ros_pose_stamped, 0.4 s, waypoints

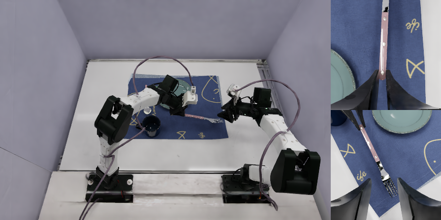R 295 -205 162, 45 77 -45, 85 -52 -3, 44. L 321 -34 93, -6 -75 -66, -100 5 3, 12. Camera -178 53 960, 51 0 -86, 0 -100 0
right_pose: {position: {x: 0.2953, y: -0.2053, z: 0.1619}, orientation: {x: -0.745, y: -0.410, z: -0.451, w: 0.270}}
right_gripper: {position: 0.0444}
left_pose: {position: {x: 0.3212, y: -0.0343, z: 0.0926}, orientation: {x: 0.633, y: -0.655, z: 0.274, w: 0.310}}
left_gripper: {position: 0.0117}

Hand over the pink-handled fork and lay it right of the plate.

right_pose: {position: {x: 0.2823, y: -0.1743, z: 0.1412}, orientation: {x: -0.704, y: -0.481, z: -0.423, w: 0.308}}
right_gripper: {position: 0.0441}
left_pose: {position: {x: 0.3110, y: -0.0212, z: 0.0997}, orientation: {x: 0.550, y: -0.676, z: 0.306, w: 0.383}}
left_gripper: {position: 0.0000}
